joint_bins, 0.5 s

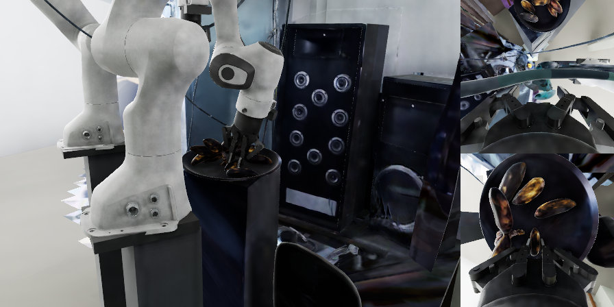R joints 28 8 5 -159 62 159 -106, 291 -110 32, -13 30 -94, 53 -78 -32, 21. L joints 1 -41 -1 -155 -1 112 44, 322 308 306, -3 0 -100, -100 -2 3, 85. Camera -202 -1058 379, 43 85 -29, 89 -45 0

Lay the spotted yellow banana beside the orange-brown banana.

127 128 129 128 128 128 128 62 128 128 128 128 128 128 128 255
